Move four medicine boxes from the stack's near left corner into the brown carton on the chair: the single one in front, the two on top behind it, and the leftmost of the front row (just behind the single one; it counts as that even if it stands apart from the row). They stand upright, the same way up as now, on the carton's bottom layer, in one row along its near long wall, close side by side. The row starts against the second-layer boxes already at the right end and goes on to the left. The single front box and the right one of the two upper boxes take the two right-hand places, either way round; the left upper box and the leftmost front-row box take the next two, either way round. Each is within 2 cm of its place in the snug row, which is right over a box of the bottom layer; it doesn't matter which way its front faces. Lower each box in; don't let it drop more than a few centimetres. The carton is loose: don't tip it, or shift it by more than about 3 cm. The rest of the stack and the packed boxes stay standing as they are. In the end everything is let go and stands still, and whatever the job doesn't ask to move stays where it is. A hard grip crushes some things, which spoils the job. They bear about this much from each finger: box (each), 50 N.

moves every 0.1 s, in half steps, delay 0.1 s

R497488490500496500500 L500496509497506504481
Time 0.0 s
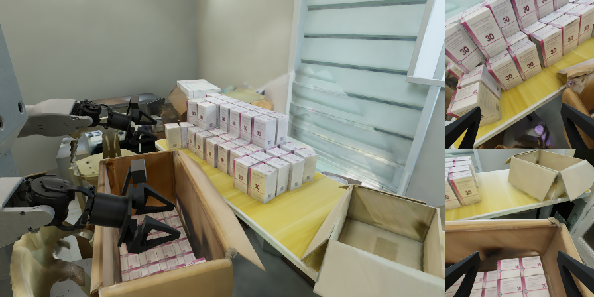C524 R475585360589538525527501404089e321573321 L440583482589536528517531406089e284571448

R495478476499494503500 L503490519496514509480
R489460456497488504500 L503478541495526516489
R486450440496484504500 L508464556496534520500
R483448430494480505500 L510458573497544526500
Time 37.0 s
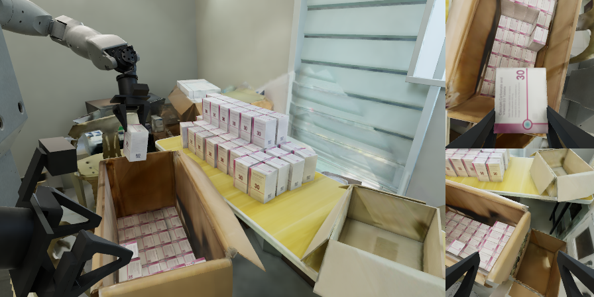C524 R463559319561553558568501427089e324554275 L433570440515587454419484444048e347509539

L529592378494520496500e608560448
L519608399493518495500e582560450
L507620425494514496500e554560455
L498614447493508499500
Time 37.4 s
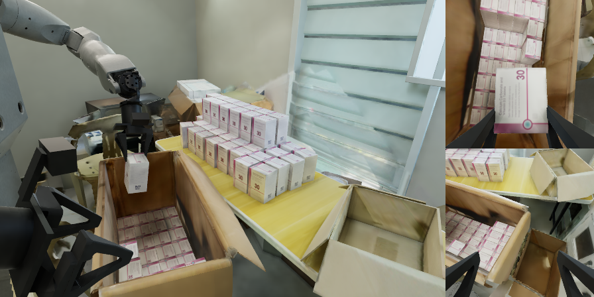C524 R463559319561553558568501427089e324554275 L437587421512586450413485454048e363519532

L494604461494506501500
L492600466494506501500
L497586472495506498500
L496570469495506498500e496556464
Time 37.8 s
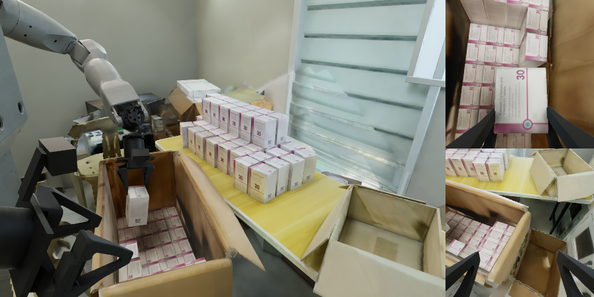C524 R463559319561553558568501427089e324554275 L437609415510584446411484458048e367529525

L496554473e488554468
L496552478496502502500
L490546480
L496532484497502499500
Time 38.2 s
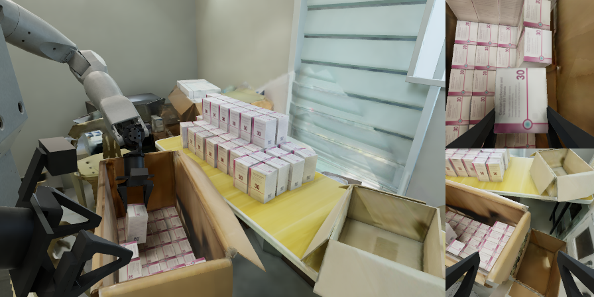C524 R463559319561553558568501427089e324554275 L436620411508583444410483461048e366537520

L504520489e490524485
L502516490497502499500e488526486
L496514491
L492516493
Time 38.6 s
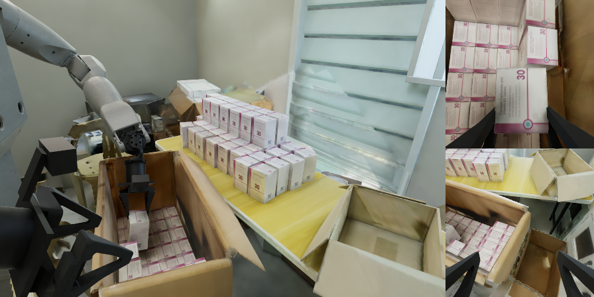C524 R463559319561553558568501427089e324554275 L437623409510582444409485462048e366541518

L497506495
L500500496
L500498496
hold
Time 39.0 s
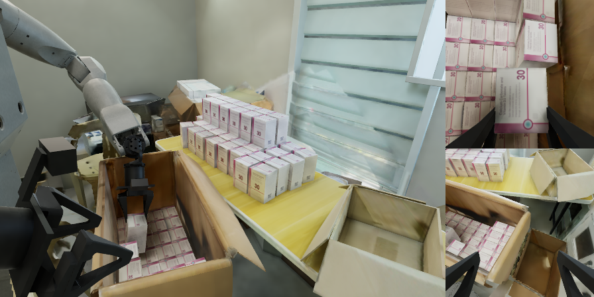C524 R463559319561553558568501427089e324554275 L436626409508582444409483462048e366542517

L500498496
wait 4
L492506493
L486514485
L482518478
L481518476
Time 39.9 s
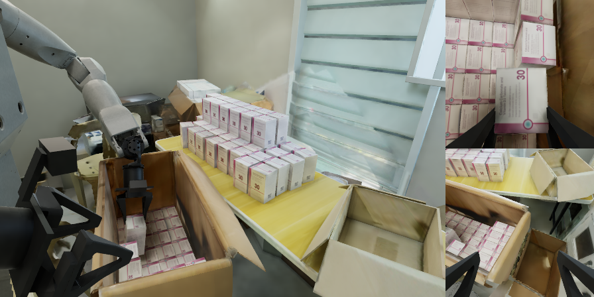C524 R463559319561553558568501427089e324554275 L435626407509582443409483462048e365543516

L487520482
L491520487e486524485
L497520495e486522485
L496520496
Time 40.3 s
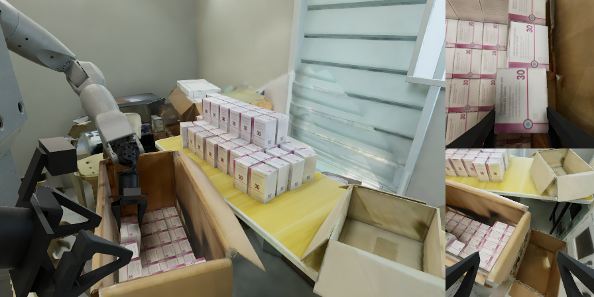C524 R463559319561553558568501427089e324554275 L433630403509582443409483462048e365546513

L496516497
L499510498
L497508499
L497504499
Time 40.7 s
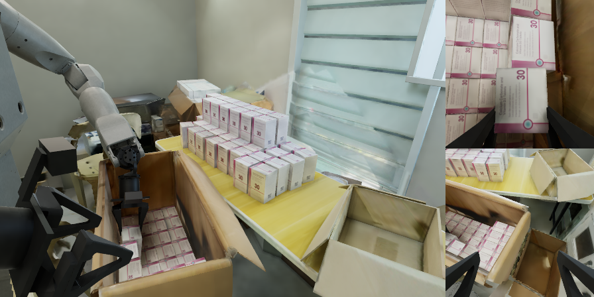C524 R463559319561553558568501427089e324554275 L433632403509582443409483462048e364548512

hold
hold
hold
L500502500500500500514
L500502500500500500509
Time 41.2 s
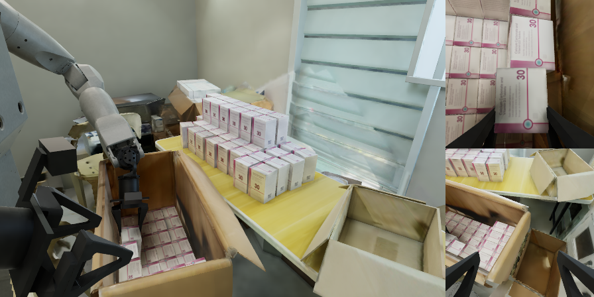C524 R463559319561553558568501427089e324554275 L433632403509582443409483462050e364548512

L497500499500500500505
L493502499
L495502498
L495502498
L495488507
L495474518
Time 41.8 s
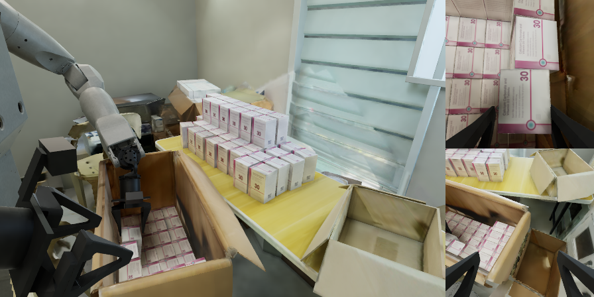C524 R463559319561553558568501427089e324554275 L434632403510582443409485462057e364547512

L496456529
L496446538499502503500
L502432553504502500500
L507420564510502497500
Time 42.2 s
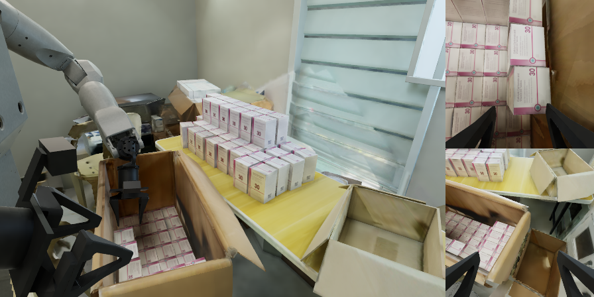C524 R463559319561553558568501427089e324554275 L432624406508581443408483463056e362543517

L511400577513502494500
L518388585514502493500
L527386596513500491500
L534386604514500488500
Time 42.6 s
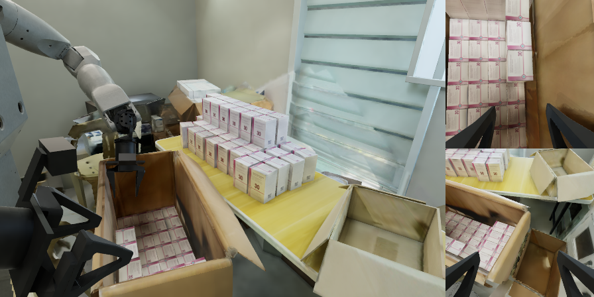C524 R463559319561553558568501427089e324554275 L429607418505585448407485466056e359532526

L535400615514502488508
L538410622513502489508
L551426633513500489500
L555438638510500488500
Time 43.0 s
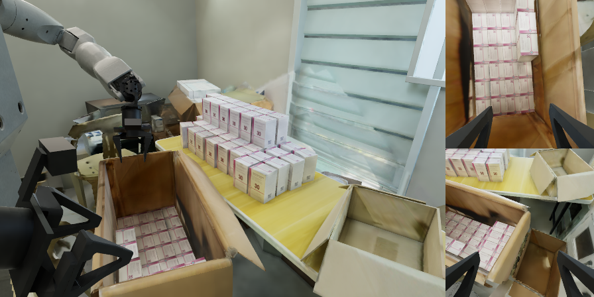C524 R463559319561553558568501427089e324554275 L432589436506588453406489469063e354516536

L560454642510500488500
L560464644508500489500
L562468643509502491500
L560470644507502492500
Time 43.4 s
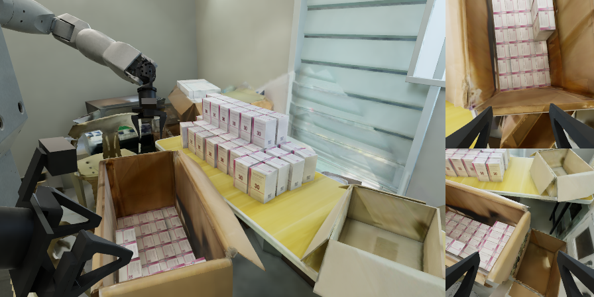C524 R463559319561553558568501427089e324554275 L441581461508589456404494472063e348506541

L562472643507500492500e481486507
L558474643507498492500e486494503
L553486639508494494500
L542498633508494498500
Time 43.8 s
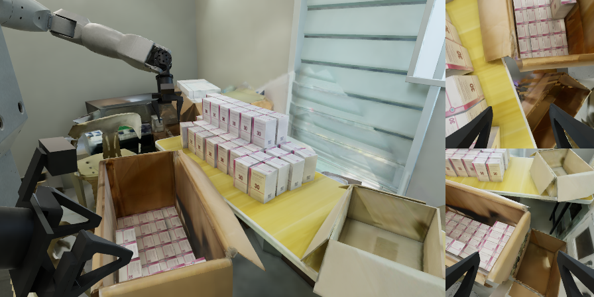C524 R463559319561553558568501427089e324554275 L451576486510590458403499474063e345503542

L545496623508496498500
L548488610507496496500
L543488590504496496500
L538490573504496496500
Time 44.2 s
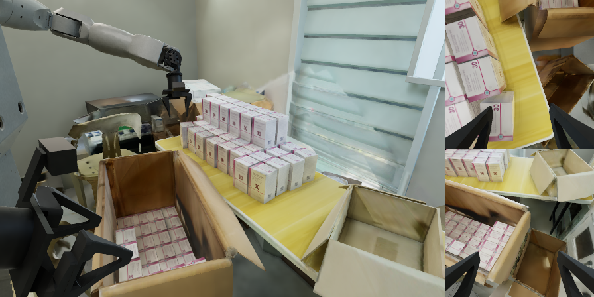C524 R463559319561553558568501427089e324554275 L456578509510592462404498471063e347502542

L531502549505498497500
L528514533e516518492
L521518512e513522491
L513526498
